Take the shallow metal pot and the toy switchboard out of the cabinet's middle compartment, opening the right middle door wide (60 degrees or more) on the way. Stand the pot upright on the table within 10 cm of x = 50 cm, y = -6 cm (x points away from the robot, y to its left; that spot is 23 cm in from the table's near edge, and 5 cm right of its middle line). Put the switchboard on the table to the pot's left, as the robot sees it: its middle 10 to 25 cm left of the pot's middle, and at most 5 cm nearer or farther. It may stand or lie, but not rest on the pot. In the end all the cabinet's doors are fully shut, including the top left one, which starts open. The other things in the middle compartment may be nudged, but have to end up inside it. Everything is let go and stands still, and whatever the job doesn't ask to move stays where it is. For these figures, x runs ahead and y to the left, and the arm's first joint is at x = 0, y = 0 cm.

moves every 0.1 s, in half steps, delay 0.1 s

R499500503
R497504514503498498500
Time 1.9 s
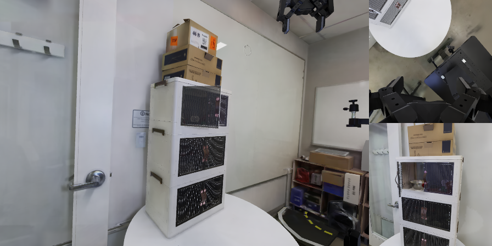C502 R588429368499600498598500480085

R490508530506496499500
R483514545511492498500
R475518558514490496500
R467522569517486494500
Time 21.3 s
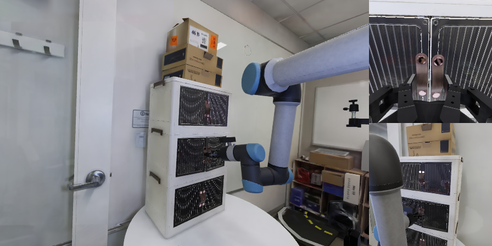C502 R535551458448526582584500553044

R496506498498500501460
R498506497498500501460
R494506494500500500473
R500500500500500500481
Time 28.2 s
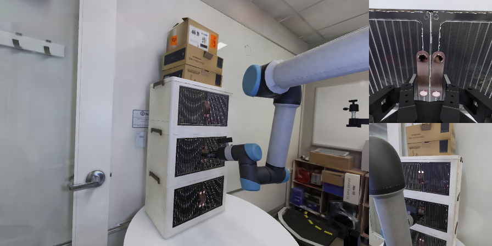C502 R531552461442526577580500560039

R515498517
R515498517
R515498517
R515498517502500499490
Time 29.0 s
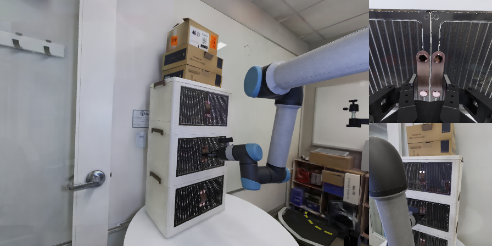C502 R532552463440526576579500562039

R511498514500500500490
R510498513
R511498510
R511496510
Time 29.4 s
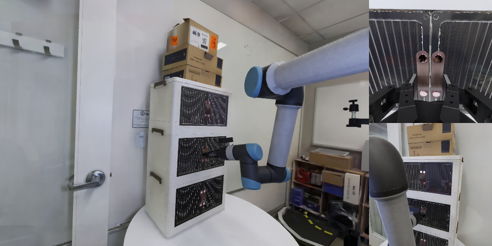C502 R532552464440526575578500562039

R510496508
R510498508
R510496508
R510496508
R510498508
R510496508
R510496508
R510498508
R510496508
R510496508
R510496508
R512496504
R514496501
R515496498
R512496497500504500490
R512496497
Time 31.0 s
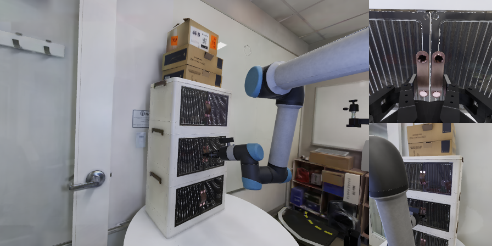C502 R533552463440526576578500562040

R512496497
R511496498
R511496498
R511496498
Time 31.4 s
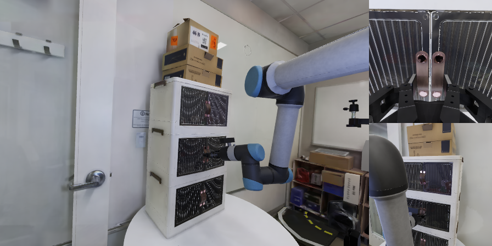C502 R534552462441526576579501561041

R510496496
R508496498502502499490
R508496498
R508496498
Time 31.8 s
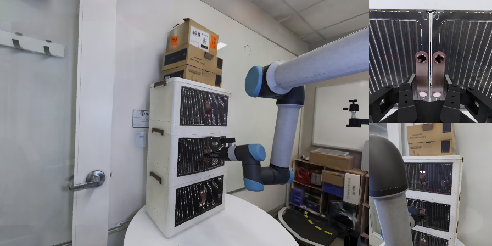C502 R534552461441526576579500561043

R508496498
R507496496
R507496496500502500490
R507496496
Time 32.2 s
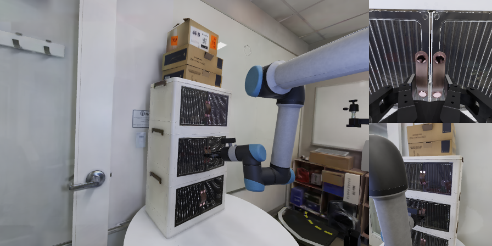C502 R535552460441526577580500561044

R507496496
R506496494
R505496497
R503496498
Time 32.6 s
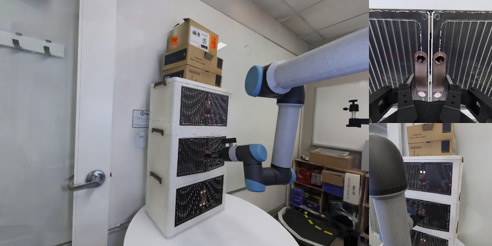C502 R536553460442527577580500560045

R502496499
R502496499
R503496501
R503496501
R502496499
R502496499
R502496499
R503496501
R503496501
R502496499
R502496499
R503496501
R503496501503500501517
R502496499503500501517
R502496499503500501517
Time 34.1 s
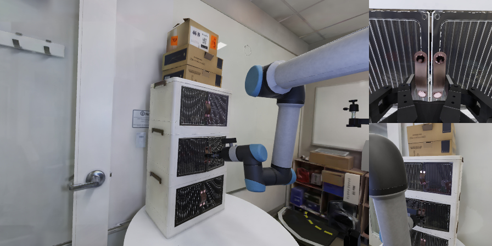C502 R536552460442526577580500560048

R502496499500500500512
hold
hold
hold
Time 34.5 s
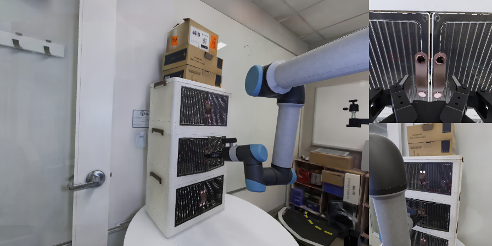C502 R536552459442526577580500560063

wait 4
R506500494
R510500489
R511500484
R509500485
R509498488
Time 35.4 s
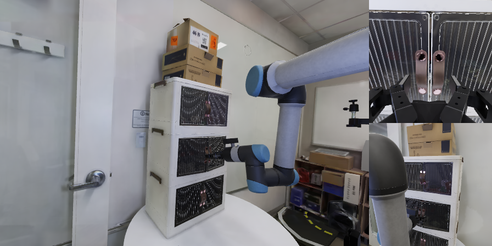C502 R537552457442526577580500560063

R508498490
R508498490
R505498490
R502498492500502500490
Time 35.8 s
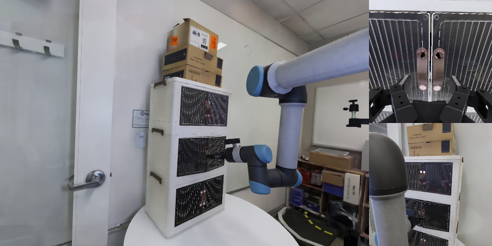C502 R539552455442526577580500560063

R496498493500504500490
R492498495500506500492
R491498494
R492498495500504500500
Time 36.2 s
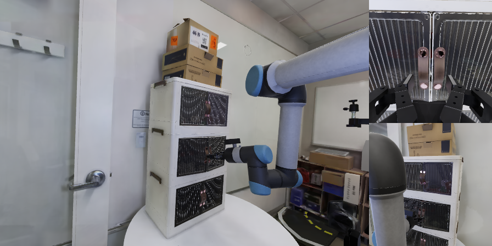C502 R539552454444526579582500558053

R492498495
R492498495500504500500
R492498495500502500490
R492498495500504500490
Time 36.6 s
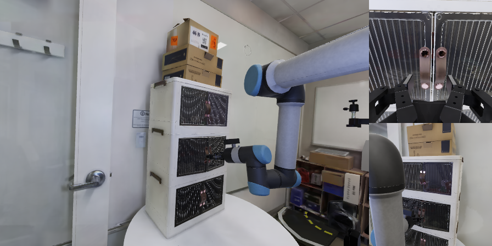C502 R538552454446526580583500556053

R492498495501502502492
R491498494501504502500
R491498494
R491500494
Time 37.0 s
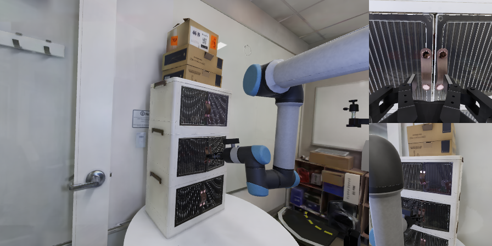C502 R537552453447526581584500554044

R493500493500502500500
R493500493
R493500493500504500500
R493502497
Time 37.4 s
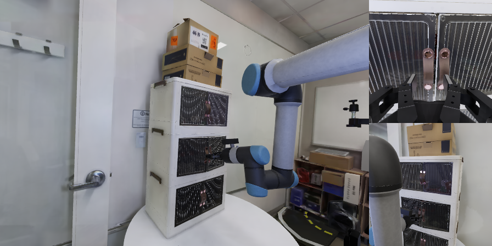C502 R537552453449526582585500553044

R495502496
R496500498
R497502495
R496502498
R498502497
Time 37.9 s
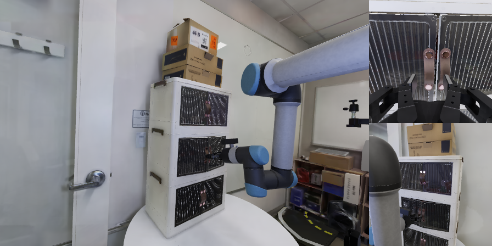C502 R536552453449525582585500552044

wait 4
R498502504
R495502508
R494500509
R495502508
R497502507
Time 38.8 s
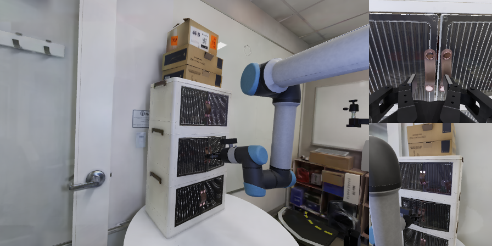C502 R535552453449526582585500552044

R497500507
R497500507
R497500507500502500500
R497500507
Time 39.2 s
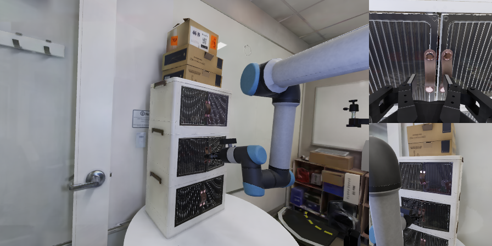C502 R535552454449526582585500552044

R496500505
R496500505
R497502507
R497502507
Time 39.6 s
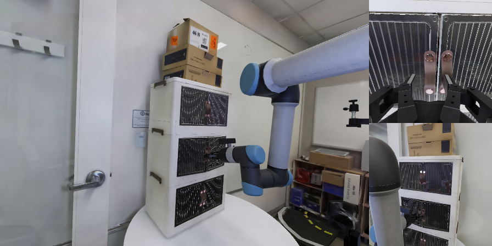C502 R534552455450525583586500552044

R497500507
R498500504
R499500506
R497500507
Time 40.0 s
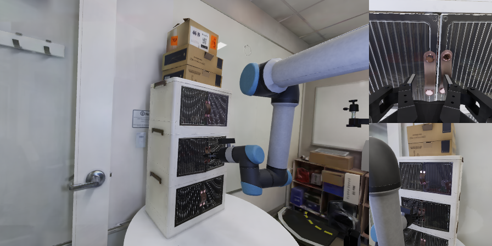C502 R534552456450526583586500552044

R498500504
hold
R500500500499502498460
R501500502499502498460
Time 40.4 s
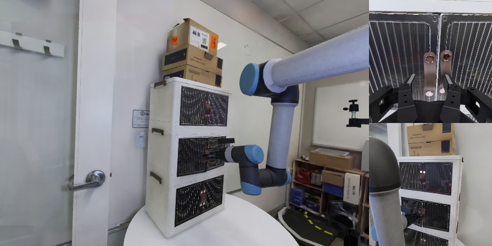C502 R533552456450526583586500551043

R501500502500502500460
R499498503500500500473
R501498502500500500481
R501498502500500500481
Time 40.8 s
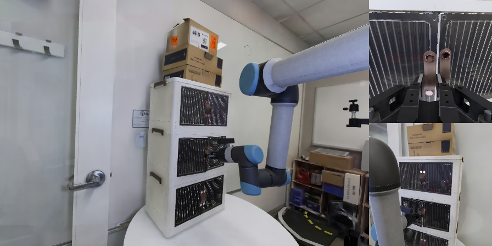C502 R533552456451526583586500551019

R500498500500500500481
hold
hold
hold
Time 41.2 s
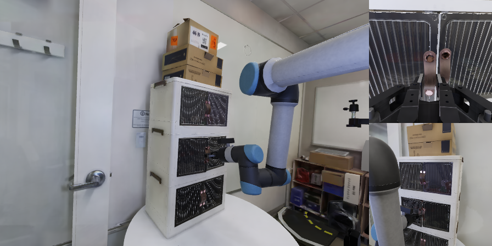C502 R533552456451527583586500551019

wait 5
R505498490501506502490
R509498480501512502490
R513498471502516499490
R514498470502516499490
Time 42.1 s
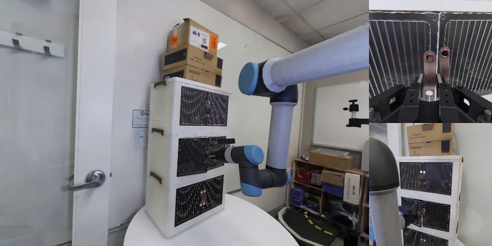C502 R534552454454526585588500547019

R511498479500510500490
R508498479501510502490
R507498477500512500490
R509498469502516499490
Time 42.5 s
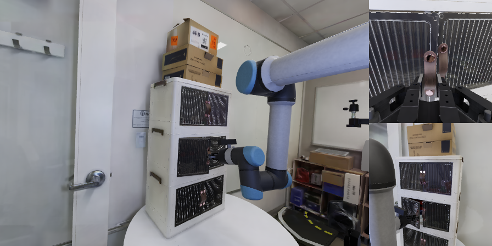C502 R536552450461526588591500541019

R509498469500514500490
R508498471501512502490
R506498482501508502536
R503498493502504499536
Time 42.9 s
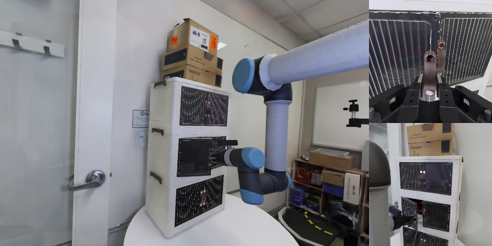C502 R537552445468527591594500533019

R502498499502500499536
R502500499500500500526
R501502497500500500514
R503504498
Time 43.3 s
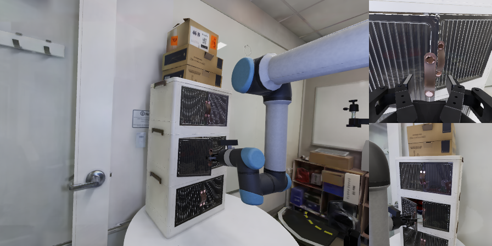C502 R537552444469526591595500532054

R501504497
R501504497
R501504497
R502504499
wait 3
R497502502500486500500
R493504507500474500500
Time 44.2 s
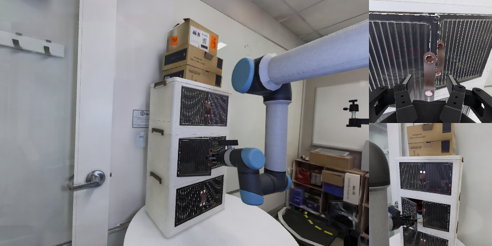C502 R537552444468526591594500533055

R489502509500464500500
R489502509500464500500
R491502508500462500500
R492500510500462500500
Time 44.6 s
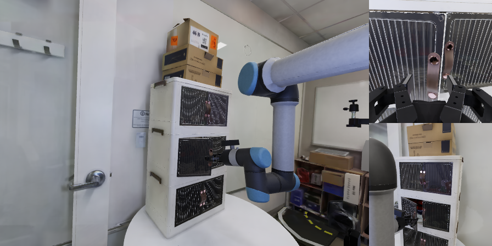C502 R535552446450526583585500552055

R492500510500462500500
R492500510500464500500
R493496497500476500500
R498494482499490498500
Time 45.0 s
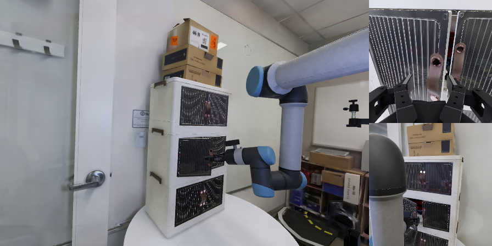C502 R534553446432526569571500570055

R501492471
R501490471498498497500
R498488471
R498488471
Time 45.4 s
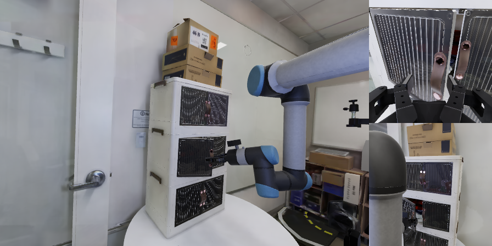C502 R534553441431529566569500572055

R499488475499498498500
R496490474
R493488474498500497500
R493488469
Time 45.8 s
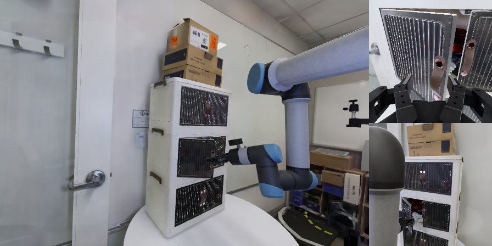C502 R534552436431531565569501573055

R495488468498500497500
R495490468
R493488469498498497500
R493488469
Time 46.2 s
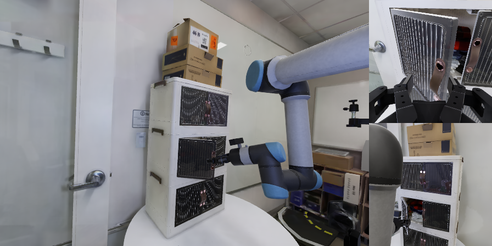C502 R533551430431533565569501573055

R494490475
R493492476
R492494475502498499500
R487496468
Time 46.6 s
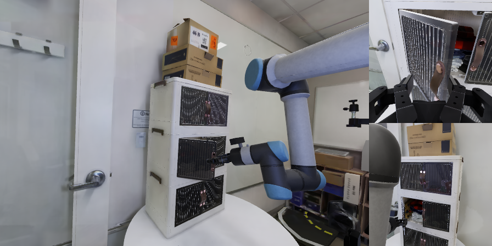C502 R533550425431534564568500573055

R489498467499496498500
R486498466
R489498467
R487496468503496501500
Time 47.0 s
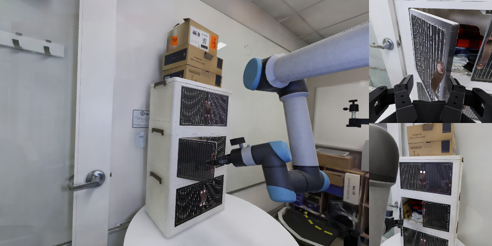C502 R531550420430535563567500574055

R489498471
R487498471500494500500
R486498469500494500500
R485498467500492500500
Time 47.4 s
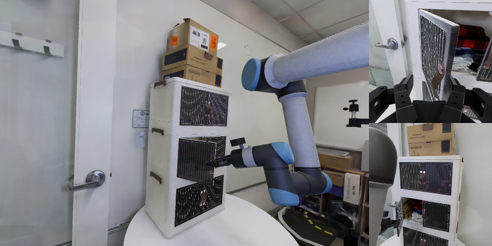C502 R529550415429534561565500576055

R483498468501492502500
R483498468500492500500
R482498467500492500500
R482498467500492500500
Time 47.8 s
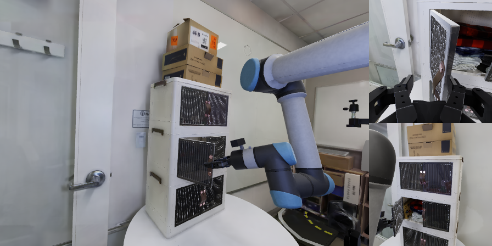C502 R527550409426534558562500579055

R482496471500494500500
R482498474502494499500
R479498473502492499500
R476496472503492501500
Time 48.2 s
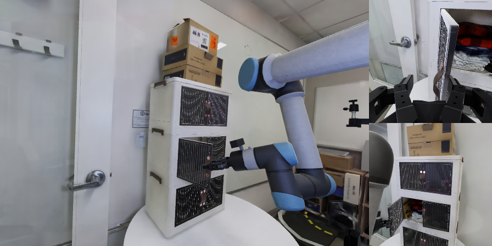C502 R524550404424535555559500581055

R476496472501492502500
R476498472500492500500
R476498472500492500500
R476498472500492500500
